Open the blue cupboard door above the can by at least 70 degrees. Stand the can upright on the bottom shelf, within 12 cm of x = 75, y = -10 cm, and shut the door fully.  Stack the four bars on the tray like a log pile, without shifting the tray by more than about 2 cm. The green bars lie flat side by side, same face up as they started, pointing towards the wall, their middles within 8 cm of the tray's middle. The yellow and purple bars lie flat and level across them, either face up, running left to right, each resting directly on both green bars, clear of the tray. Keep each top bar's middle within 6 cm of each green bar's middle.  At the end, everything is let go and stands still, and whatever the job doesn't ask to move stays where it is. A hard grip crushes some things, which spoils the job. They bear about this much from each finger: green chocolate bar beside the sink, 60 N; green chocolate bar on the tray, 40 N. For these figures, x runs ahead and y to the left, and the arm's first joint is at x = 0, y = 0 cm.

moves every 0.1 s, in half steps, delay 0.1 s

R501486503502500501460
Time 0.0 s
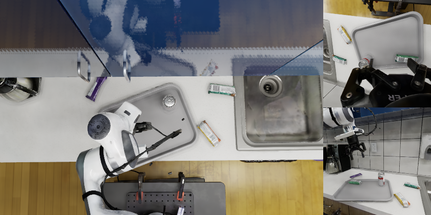C583 R480794269522598503404522484088e494687157

R503474504505498503460
R505438509513496506460
R506406514519492511462
R509360518528488516471
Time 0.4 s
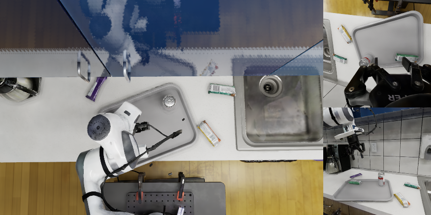C583 R480791269521598505404522485062e494687155

R511330519532486520481
R511310519536484522490
R511304514538484523500
R512306512536484522500
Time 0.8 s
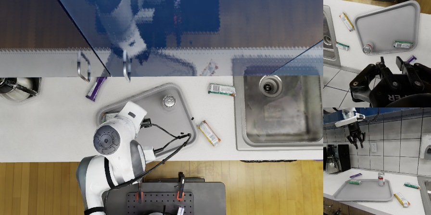C583 R481769274512597522403516482038e496689142

R513310511534482521500
R510312512534482521500
R511314514532482520500
R510314516532482520500
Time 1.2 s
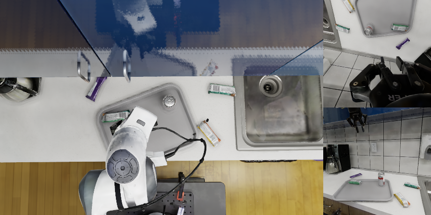C583 R483741277500591542403510478038e500693131

R509314518532482520500
R508316520532482520500
R509316522532482520500
R507334521530482517500
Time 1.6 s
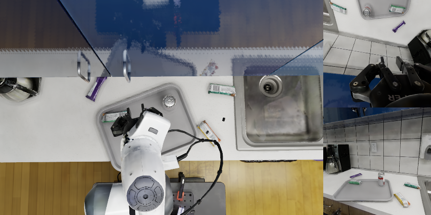C583 R485714280488581557404504473038e504695127

R507352521528484516500
R504390520521488512500
R502418519516490508500
R501448516509492504500
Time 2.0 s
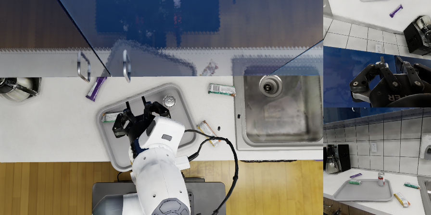C583 R486694281478572566405500468038e508695128

R499468515505494503500
R499480515504494502500
R499486515
R500486513
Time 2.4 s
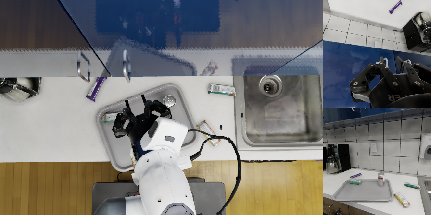C583 R486691281476570567406500467038e508695128

R501486512
R501486512
R501490507
R500494504
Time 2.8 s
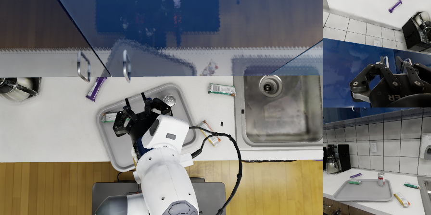C583 R486689283475570567406500465038e509694129

hold
hold
hold
hold
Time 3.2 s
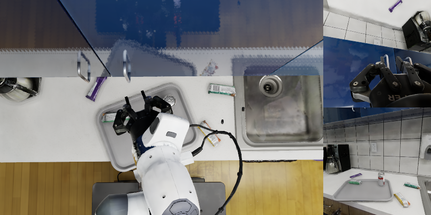C583 R486688283475569567406500465038e509694130

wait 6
R492500516
R485500535
R474498558
R468496578
R469494576
R475494565
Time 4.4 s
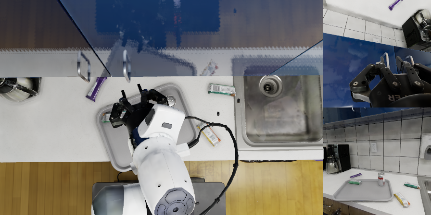C583 R484689289474569567407500464038e508692134

R483492543
R489490526
R494490513
R495490506
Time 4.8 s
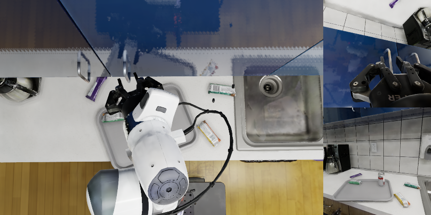C583 R482689295474570567407500464038e507690140

R495494506
R495496506
R495498506
R497498505
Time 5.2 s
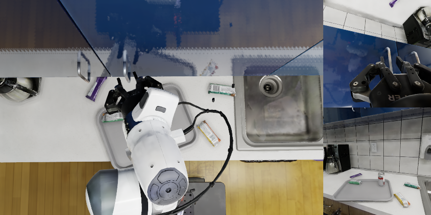C583 R481688295474569567407500464038e507690141

R498498504
hold
hold
R504500500
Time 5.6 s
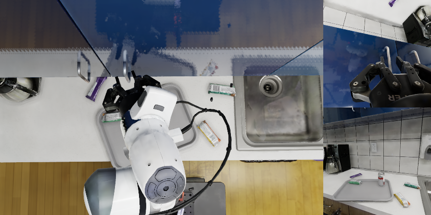C583 R480688296474569567407499464038e507690141

R504502500
R504502500
hold
hold
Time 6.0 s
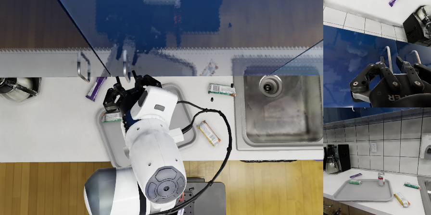C583 R481688296474569567406499465038e507690141

hold
hold
R501502498501500498462
R501502498501500498462
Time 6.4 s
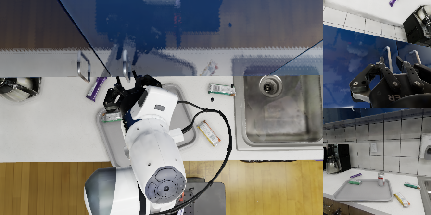C583 R481688296475569567406500465036e506690141

R501502498501500498465
R501502498501500498474
R503502499500500500483
R501502498500500500492
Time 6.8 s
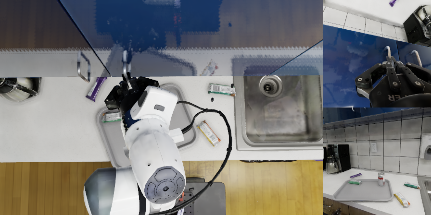C583 R481688296475569567406500465008e506690141

R501502498500500500492
R501502498500500500492
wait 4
R501502489
R503502481
R504502460500496500492
R508502439
R516502403500492500492
R524502374498490499491
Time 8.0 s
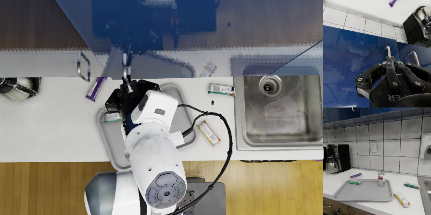C583 R481688293474569568406500465008e507691138

R540502341498486499492
R552502321498484499492
R569502313500484500492
R582502315502484501492
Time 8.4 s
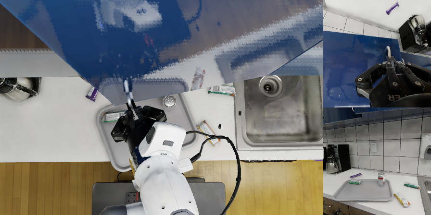C583 R485688275471570565409500460008e510697125

R595500324502484501492
R604500333502484501492
R615500347502484501492
R623500358502486501492
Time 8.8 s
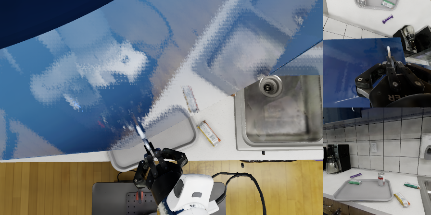C583 R497688250466570563412500453008e516709109

R632500371503486499492
R639500379503486499492
R649500391501486498492
R656500400498484499492
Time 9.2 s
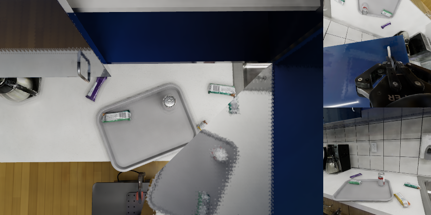C583 R514688230461569562415500447008e521720101

R663500413496484498492
R667500424496484498492
R661500441496484498492
R654500453495484497492
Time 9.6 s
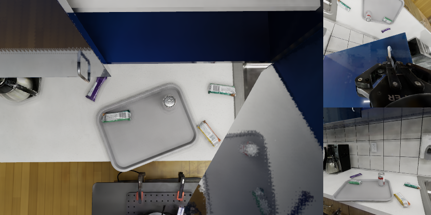C583 R535688216457568560419500442008e526725100

R633500469495486497492
R613500482493488496492
R584500492493490496492
R565502499491494496492
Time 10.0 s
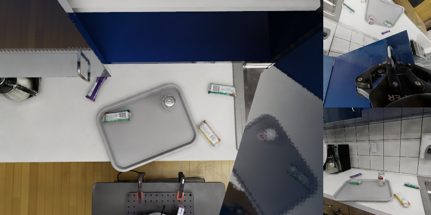C583 R553688210453566558422501437008e534726103

R545502504492496494492
R532502507492498494492
R524502510492498494492
R521502508494498495492
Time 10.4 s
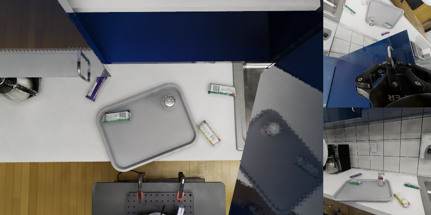C583 R557688209452567557423500436008e537725105

R520502510494498495492
R520502510495498497492
R518500509495498497492
R514500512
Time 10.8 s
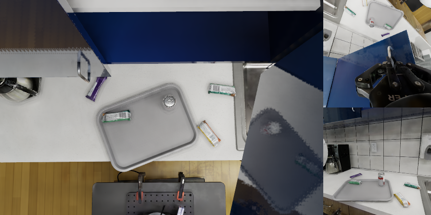C583 R558688209453568556424500435008e537723106

R510500512
R505500513
R502500514
R500500513
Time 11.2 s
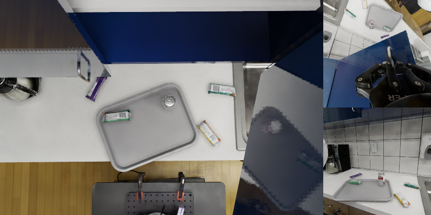C583 R560688209453570554424500435008e537721108

R500500513
R500500513
R500500513
R500500513
R500500513
R500500513
R500500513502502501540
R501500512502502501540
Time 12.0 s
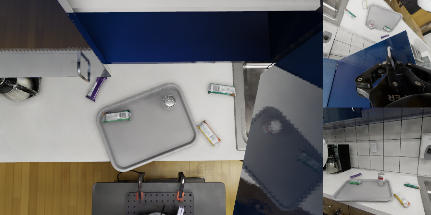C583 R560688209453570554424500435009e537721108

R511500501502502501540
R513498482504500502540
R515498443502506501540
R514498409502512501540
